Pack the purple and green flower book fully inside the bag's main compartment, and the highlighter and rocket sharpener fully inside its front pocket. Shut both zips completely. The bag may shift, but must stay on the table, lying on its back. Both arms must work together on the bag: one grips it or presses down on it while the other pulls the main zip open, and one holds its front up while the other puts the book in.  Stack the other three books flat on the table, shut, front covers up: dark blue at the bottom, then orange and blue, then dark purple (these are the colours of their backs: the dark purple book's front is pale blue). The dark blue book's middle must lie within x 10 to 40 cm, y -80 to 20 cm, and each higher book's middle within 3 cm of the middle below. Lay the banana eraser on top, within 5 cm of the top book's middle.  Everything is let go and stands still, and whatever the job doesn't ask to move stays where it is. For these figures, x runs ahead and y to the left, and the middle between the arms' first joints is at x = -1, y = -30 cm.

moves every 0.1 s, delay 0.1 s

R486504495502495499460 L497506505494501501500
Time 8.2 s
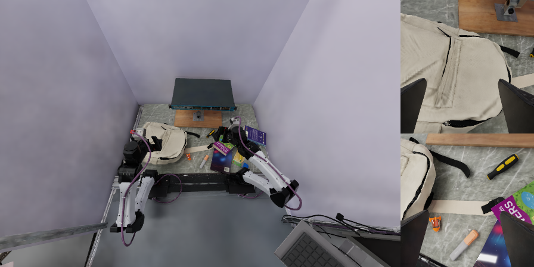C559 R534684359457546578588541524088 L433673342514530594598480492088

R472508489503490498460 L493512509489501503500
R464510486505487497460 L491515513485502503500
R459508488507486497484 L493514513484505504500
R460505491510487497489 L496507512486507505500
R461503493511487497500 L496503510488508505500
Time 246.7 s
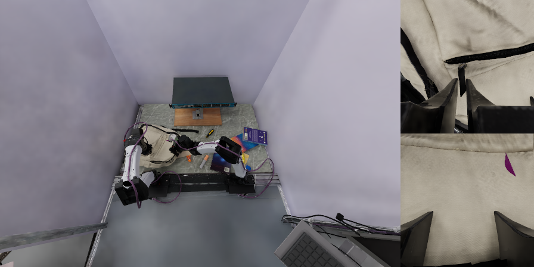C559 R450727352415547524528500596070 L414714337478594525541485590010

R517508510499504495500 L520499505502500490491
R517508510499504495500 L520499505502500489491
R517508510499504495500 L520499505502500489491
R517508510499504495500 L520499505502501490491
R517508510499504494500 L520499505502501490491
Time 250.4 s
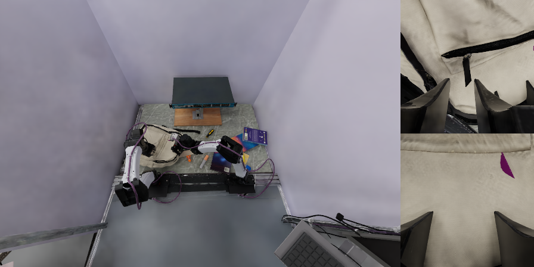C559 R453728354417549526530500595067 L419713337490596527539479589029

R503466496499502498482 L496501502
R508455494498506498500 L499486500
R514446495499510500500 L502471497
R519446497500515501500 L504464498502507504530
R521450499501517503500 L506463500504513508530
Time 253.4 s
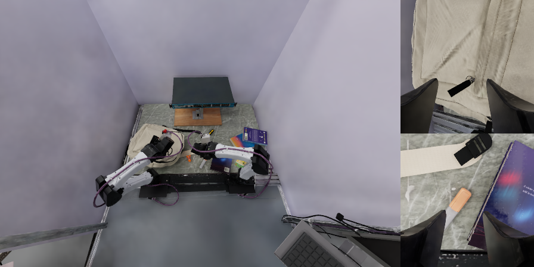C559 R516716340505579562598485511046 L426700344462558572579561492059

R473479503510514515500 L499497507502509526500
R473480502510514515500 L500497507502510526500
R472481502510514515500 L500497507502510526500
R472483501510513515500 L500500508501509526500
R471485500510513515500 L499502509501509526500
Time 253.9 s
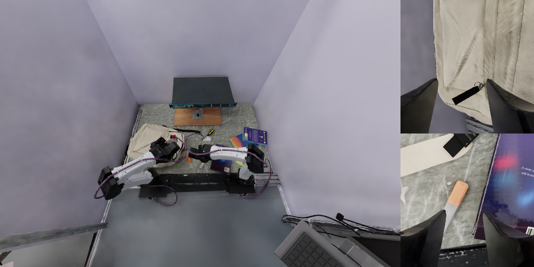C559 R517718336516577561599484495046 L426703346457547577553582480059

R471486499510513515500 L498511511500507526500
R471487499510513515500 L498517512499506524500
R471488498509513515500 L498522514499504520500
R471488498509513515500 L499524516500503516500
R471489497508513515500 L500513513502501510500
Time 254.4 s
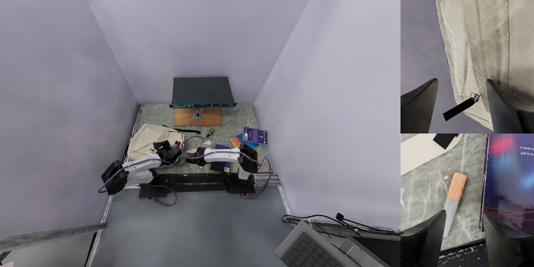C559 R517720332526575561596484478046 L425711349452538579522593470059

R471491496508513515500 L502502511504500504500
R472493495507513514500 L495495514505499500500
R472495494506512514500 L485495516504499499500
R471499492505511514500 L477497519503498500500
R471503491504510514500 L479497522
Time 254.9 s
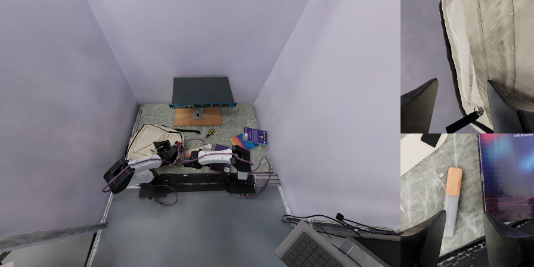C559 R516723329536572560591485462046 L422714353449532579516595472059

R470508492504507514500 L483499526500503500500
R470512493503504515500 L486499528499506499500
R470506496503502515500 L491489525501508498520
R471502498502500515500 L496479521502511498520
R472499500502499514500 L501470515504512497515
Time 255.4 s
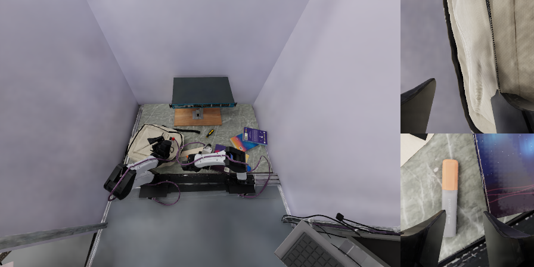C559 R516727326541570558588487454046 L412712359446531578516595473072

R473498500502498513500 L501464511504512498500
R473498500502498512500 L498464508503512496500
R474498500501498512500 L495464507501512496500
R475497500501498511500 L490467506501512489500
R478497501501499510500 L488473504500514484500
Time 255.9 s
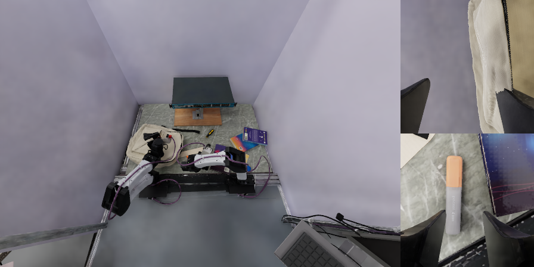C559 R514728326538572559588491454046 L409700361456527586519596479079

R483496501501499508500 L488481503499516480500
R488496501501499506500 L495486504499519478500
R494496501500499503500 L505490506499519481500
R498496501 L511493507499519481500
R499496501 L513494507500519482500
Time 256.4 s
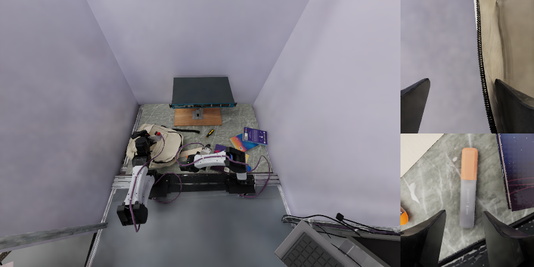C559 R509728326532574560589498455046 L399693359467532589535591480079

R501496501 L510489506502516482500
R501497500 L508486505503514483500
R502497500 L510488504502513483500
R502497501 L508490503502511481500
R502498500 L506491501501510480500
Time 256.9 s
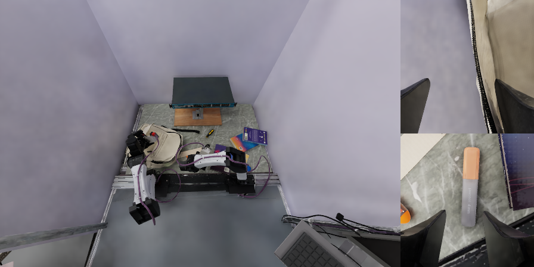C559 R509728326531574560589498455046 L398692359484537591547584474080

L506492501501509483500
R502500500 L508491502502507488500
R502501500 L511492503502506492500
R502501500 L510491504502505494500
R502501500 L508490504502504495500
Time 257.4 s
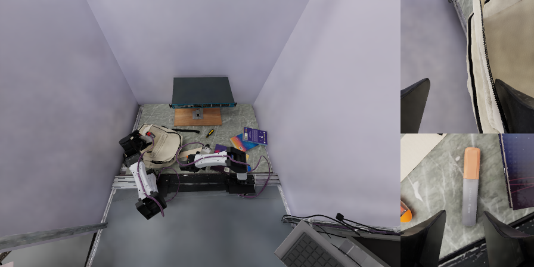C559 R508727326531574560589499455046 L397693358493540591556577471080

L507490504503504495500
L506490503503503496500
L504493502502502497500
L502495501
L501497501
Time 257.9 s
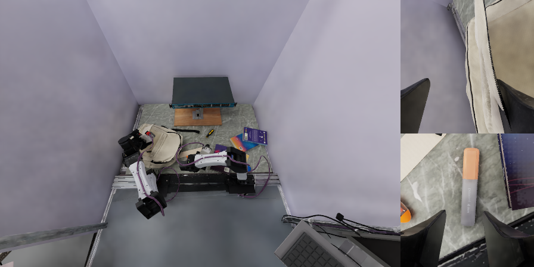C559 R509727326531574560589498455046 L399691359497538592558576470080

hold
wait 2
R501511501500499500500
R502518501500497500500
R502521500500497500500
R502523500500496500500
